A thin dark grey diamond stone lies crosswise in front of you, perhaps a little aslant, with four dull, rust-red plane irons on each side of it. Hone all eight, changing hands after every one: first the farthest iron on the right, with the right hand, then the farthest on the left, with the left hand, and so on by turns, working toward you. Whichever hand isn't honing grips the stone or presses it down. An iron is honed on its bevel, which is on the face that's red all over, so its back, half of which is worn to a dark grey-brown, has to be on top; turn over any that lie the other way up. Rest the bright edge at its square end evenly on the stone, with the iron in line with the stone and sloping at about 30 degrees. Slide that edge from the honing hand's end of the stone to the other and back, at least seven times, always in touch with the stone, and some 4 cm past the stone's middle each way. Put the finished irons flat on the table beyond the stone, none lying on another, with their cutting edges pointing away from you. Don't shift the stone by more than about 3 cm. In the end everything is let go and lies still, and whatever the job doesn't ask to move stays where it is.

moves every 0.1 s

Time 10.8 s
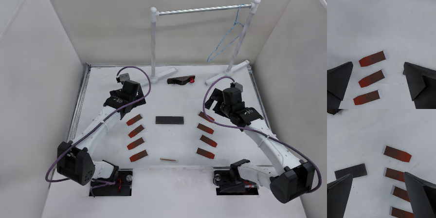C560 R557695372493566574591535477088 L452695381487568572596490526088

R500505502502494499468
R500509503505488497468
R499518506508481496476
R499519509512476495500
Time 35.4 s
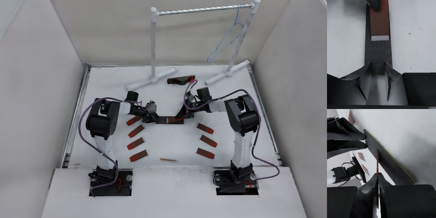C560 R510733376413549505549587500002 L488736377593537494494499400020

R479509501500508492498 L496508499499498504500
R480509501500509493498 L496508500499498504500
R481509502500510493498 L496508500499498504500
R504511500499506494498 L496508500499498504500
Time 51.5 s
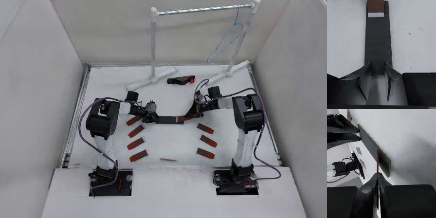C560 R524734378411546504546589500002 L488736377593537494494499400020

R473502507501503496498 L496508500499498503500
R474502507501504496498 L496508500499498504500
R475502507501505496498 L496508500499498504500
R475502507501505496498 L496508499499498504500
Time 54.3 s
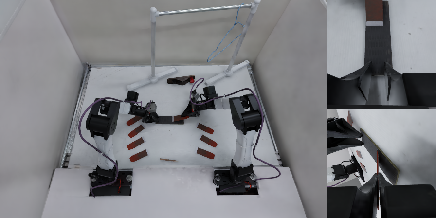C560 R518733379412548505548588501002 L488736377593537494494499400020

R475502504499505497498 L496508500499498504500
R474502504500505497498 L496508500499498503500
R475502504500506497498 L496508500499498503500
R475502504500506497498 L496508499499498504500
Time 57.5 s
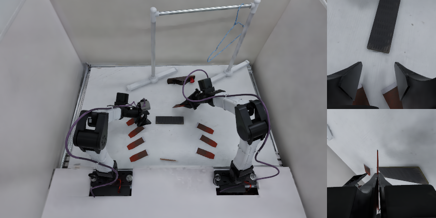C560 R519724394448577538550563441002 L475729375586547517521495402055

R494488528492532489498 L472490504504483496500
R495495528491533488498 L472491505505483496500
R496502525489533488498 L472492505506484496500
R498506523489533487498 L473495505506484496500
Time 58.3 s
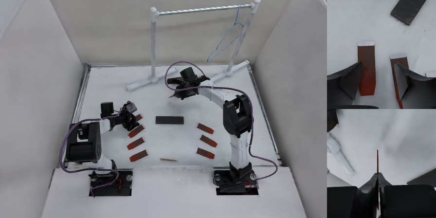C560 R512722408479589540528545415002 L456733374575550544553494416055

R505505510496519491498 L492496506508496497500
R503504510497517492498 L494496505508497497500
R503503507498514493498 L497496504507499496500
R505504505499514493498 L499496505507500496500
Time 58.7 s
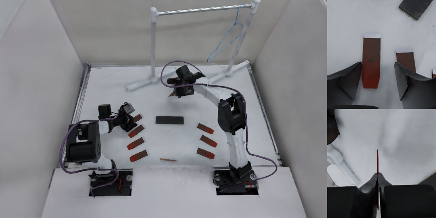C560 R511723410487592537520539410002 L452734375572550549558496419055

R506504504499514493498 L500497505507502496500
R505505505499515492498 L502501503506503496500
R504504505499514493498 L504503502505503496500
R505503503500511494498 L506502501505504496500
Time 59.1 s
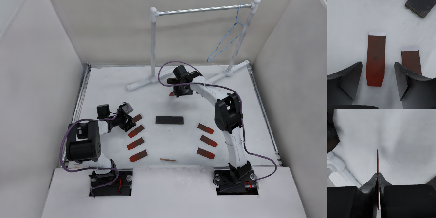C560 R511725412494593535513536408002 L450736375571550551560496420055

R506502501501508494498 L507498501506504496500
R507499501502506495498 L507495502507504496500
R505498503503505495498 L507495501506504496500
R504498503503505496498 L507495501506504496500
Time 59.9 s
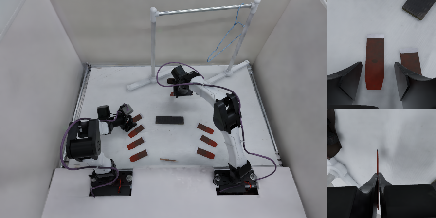C560 R512725412500593536509536407002 L451735376573545551558499418055

L502498500
hold
hold
hold
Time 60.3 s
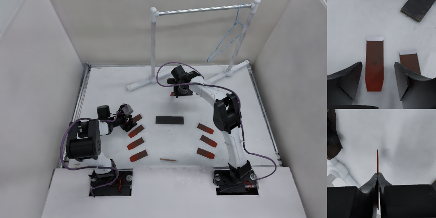C560 R512725412500593536509536407002 L452734376574544551557499418055

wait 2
R500506500 L496503502
R500512500 L492504504
R500514500 L493507504
R500516500 L495506505
R500514499500499500540 L499504506
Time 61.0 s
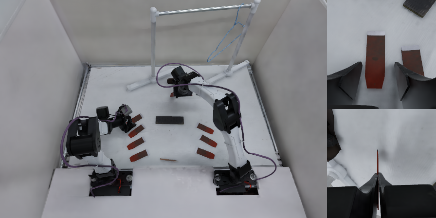C560 R512727412501593536509536407004 L450737375574544551558497418055

R500510499500499500540 L499504506
R500507499500499500536 L498505505
R500506499500500500505 L498507504
R500508495 L497508503
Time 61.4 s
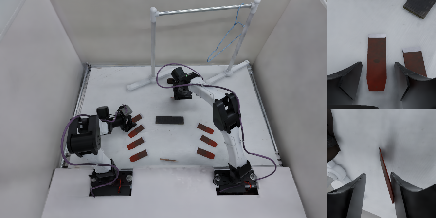C560 R512728412500593537509536407043 L451737377575542551556499417055

R500510490 L497509502498499502500
R501511479 L497509500497499502493
R500506470 L496510500497498502493
R498497465503498502500 L496510499496498502491
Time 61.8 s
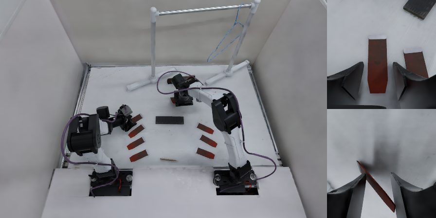C560 R515738405504595531510530405043 L451737377576540551555500417049

R494485467506496504500 L496510499496498503500
R494482469506495504500 L495510499496497503460
R495484473506496504500 L495510499496497503460
R494481484509492507500 L495510499496497503464
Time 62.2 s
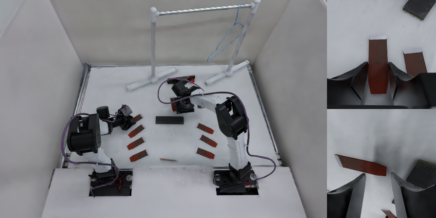C560 R515737394502595532514531406043 L451737377576540551555500417033

R494477493510487509500 L496509499496497503467
R494471499512483512500 L496494499496498503467
R493466502513479514500 L496479499496498503467
R493469502512481512500 L496475499496497503490
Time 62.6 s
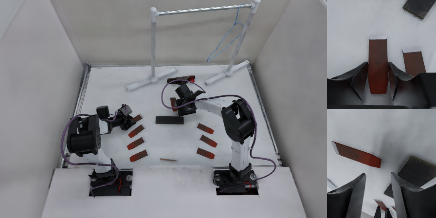C560 R515734391491592538523539411043 L451736376575543550556497417033

R495468501512479512500 L499472500498498502490
R495468498513477513500 L503470505
R497468493513474514500 L513467507504503499490
R499465492514472515500 L521462508506506497490
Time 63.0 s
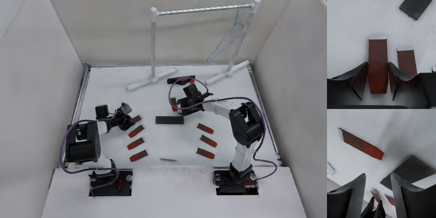C560 R516729389476588541533547418043 L451733374574546548557494418033

R496463493516471516500 L531459507508510495490
R495463491517470516500 L535458507509511493490
R495465488517470516500 L538459506509512492490
R496465487517469516500 L541459505509514490490
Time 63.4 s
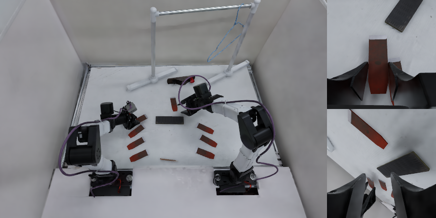C560 R518724387456580542543559432043 L460729373579544542550492414033

R496465487517469516500 L543456506511515489490
R497465486518469516500 L543454507513515488490
R497465483518469516500 L544455507513515488490
R498465480518469517500 L544456506513515487490
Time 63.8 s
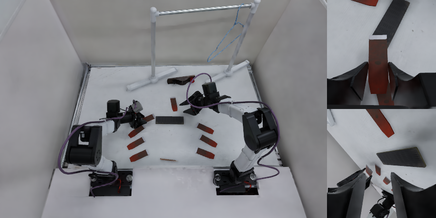C560 R520719384441571538549569446043 L469725372586539534540491409033

R498465479518469517500 L545457506512515487490
R499465479518468517500 L545459506512516487490
R500466477518468517500 L545461505511516487490
R500467476518468517500 L545460504511516487490
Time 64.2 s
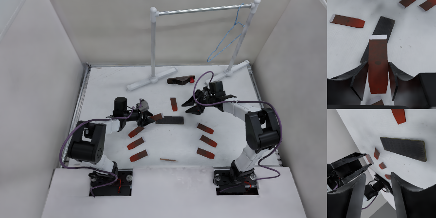C560 R522713380423558528549581469043 L482719371593529524527492404033

R500467475518468517500 L545460503511516487490
R500469475516470516500 L543461502511515487490
R499474480513476514500 L534464503511512489490
R499480480510480512500 L529466503510510490490
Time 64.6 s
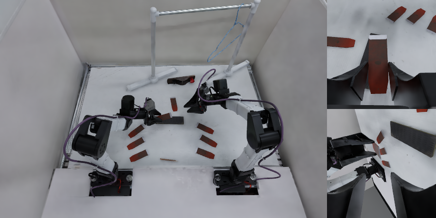C560 R523707376413546516545589490043 L492716370597522514516493402033

R498485481507483510500 L526467504510510491490
R498485483506485509500 L526468504510510491490
R498485486505487509500 L524470503510509492490
R499486488505489508500 L520472501509508492490
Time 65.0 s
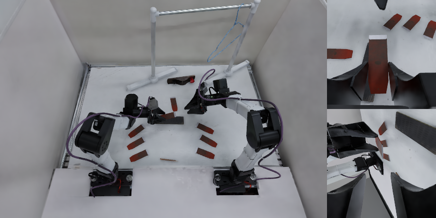C560 R523705372410542509542591498043 L497714370598518509510494401033

R498488489503491507500 L518472502509508492490
R496490491503493507500 L518472503509508492490
R495490493502495506500 L518473503509508493490
R494491493502495506500 L518473501509508493490
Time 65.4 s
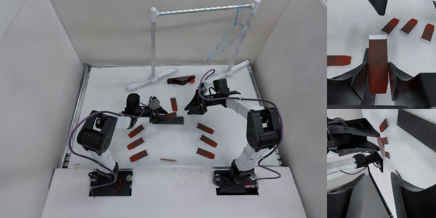C560 R523705371409541507541591500043 L500713370599515506507495400033

R495491494502496506500 L515474501509507493490
R496491495502496506500 L512475501508506494490
R496491495502496506500 L509477502507505495490
R496492494501496505500 L508477502507504495490
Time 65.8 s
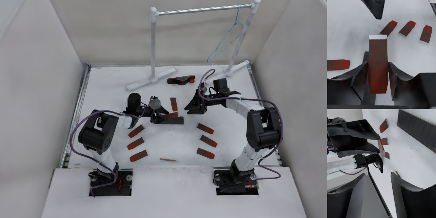C560 R523704371409540507541591501043 L502712370599514504505495400033

R496492494501496505500 L508477502507504495490
R497493494501496505500 L508478502507504495490
R497494495501497504500 L507480502507504496490
R498496496501498503500 L505486501505503497490
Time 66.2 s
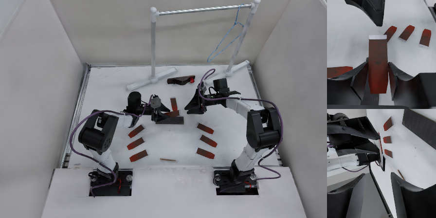C560 R522703371407537505537593503043 L503708371599510501501500400033

R499499497 L502492500503501499490
R499500498 L500497500
hold
hold
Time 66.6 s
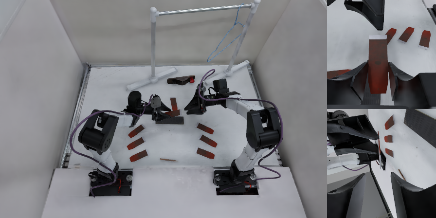C560 R522703370407535504536593503043 L504707371600509500500501400033

hold
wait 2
R493512500498502497500
R485526500496503495500
R480535501494504493500
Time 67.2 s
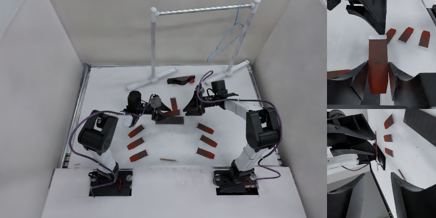C560 R519705368407536503536593502043 L504706370600509500500501400033

R478533506495504493500
R479528511497505494500
R485506512502503499482
R490486511505501503482
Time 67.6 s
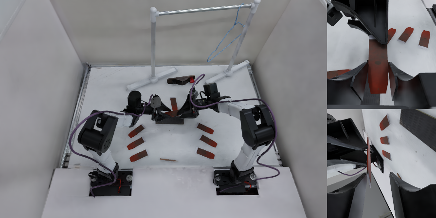C560 R513710368408539502539592500033 L504707370600509500500501400033

R496484511505501504487
R498487509504501503500
R499488509504501502474
R499489508504501502474
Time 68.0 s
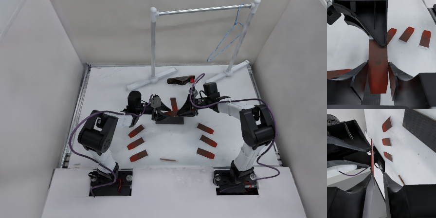C560 R512708369407537502537593501010 L504707370600510501501501400033

R499489507504501502483
R501495508503502500500
R501495508503502499500
R501495508503502499500
R500495507503501499498
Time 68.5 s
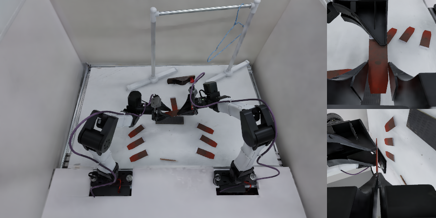C560 R512707369407536502536593502002 L504706371600510501501502400033

R501496505
R501498503507501502498 L500501498493501499531
R501500502511500504498 L500503498487501498531
R501502501517499507498 L499504498480501497530
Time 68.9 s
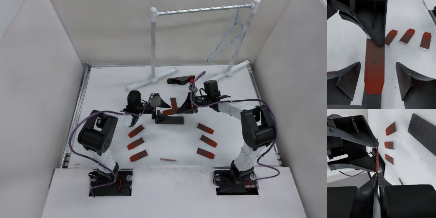C560 R512705371406534506535593509002 L504705371600508501502500400061

R501505497519498510498 L499505499475501496500
R502506495521497511498 L499508499471501496500
R502503495523496512498 L497508501469501497500
R501498496525494513498 L497506501469501496500
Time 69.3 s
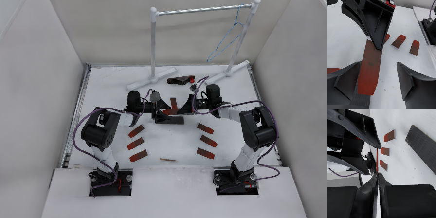C560 R512708371404526512528592527002 L504706371600504500501478403063

R501497495526493514498 L497505501469501496500
R501499494525493514498 L497507500469501496500
R501504492524493513498 L497507500469501496500
R502510491522493512498 L497505501470500496500
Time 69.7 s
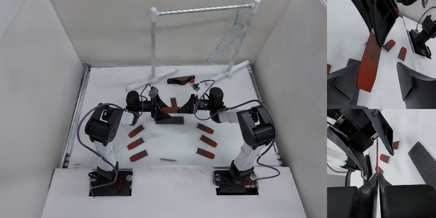C560 R512706371401511513516585550002 L503707372600500500500454411063

R502510491522494511498 L497504502470500496500
R503508491521494510498 L497504502472500496488
R503506491520495509498 L497504502474500496488
R503506491514496507498 L497505501480500498471
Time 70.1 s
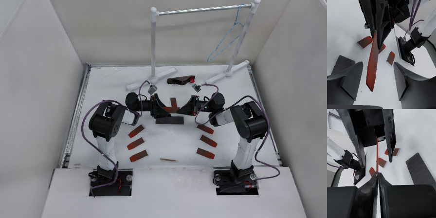C560 R512706371401499511506573568002 L503707372600496500498435424049

R503507491508497504498 L498505501487500499479
R503510491502497501498 L498504501492500500485
R503512491 L498506502494500500500
R503515492496498499498 L498507502495500500500
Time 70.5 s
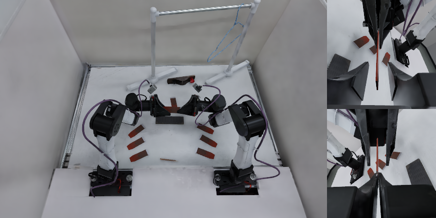C560 R512705370400495508503568573002 L503706372600495500497431428032

R503515493495499499498 L498507502495500500500
R503515494495499499498 L498508502496499501500
R502511496496499499498 L499506501497500501500
R501505498 L500503501
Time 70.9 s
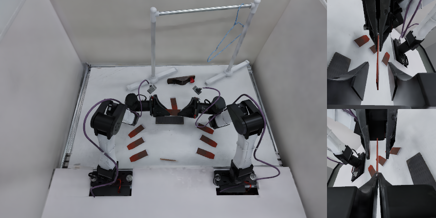C560 R512708369400496507502571571002 L502708372600495500497429430032

L500503500
L500503500
L500502500499500500468
L500502500499500500468
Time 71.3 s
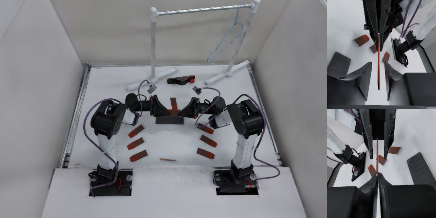C560 R512708369400496507502571571002 L502708372600496500497428430011

L500501500499500500479
hold
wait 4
R500500500500500500514
R500500500500500500514
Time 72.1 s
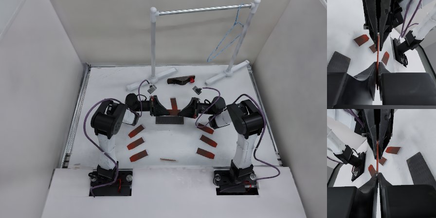C560 R512708369400496507502571571008 L502708372600496500497428431002

R500500500500500500513
hold
L500497500
L500497500
L500497500
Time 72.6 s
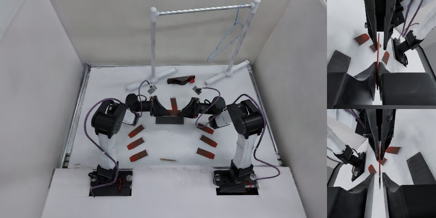C560 R512708369400496507502571571015 L502709372600496500497427431002

R509500500500501500511 L500497500
R518501499500500500511 L500497500
R521503499505499496500 L496498501496498503498
R519504498511497493495 L492499502491496507498
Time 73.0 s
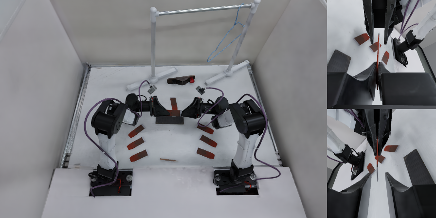C560 R517709370400497509504570571025 L502710373600497500498426433002

R511511498517494489494 L487505505485495510498
R508517499522492487495 L485508506482493513498
R504525503523492485500 L487518508478493514498
R503531506524492484500 L490525510476492516498
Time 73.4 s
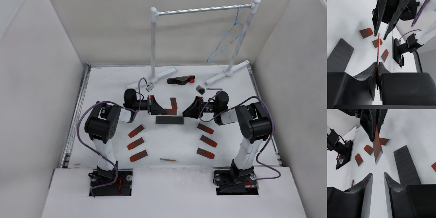C560 R519712370400505505507557582020 L498711374600506505508418444002

R501533505523492483500 L492528509476493516498
R500533502524491483500 L493528508476493517498
R499533501524492483500 L494528506476493517498
R498531500523492483500 L495528504477494516498
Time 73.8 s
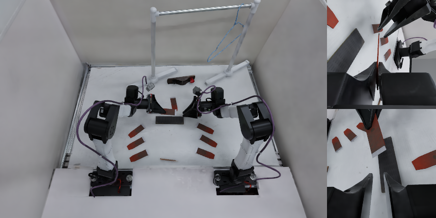C560 R520722375402521502509533594020 L496718379597524510526409467002

R496525497517493487500 L496525500481495513498
R497522497515493488500 L496526498482496511498
R497520498513494490500 L497525496484497510498
R497519499512494491500 L498522498486498508498
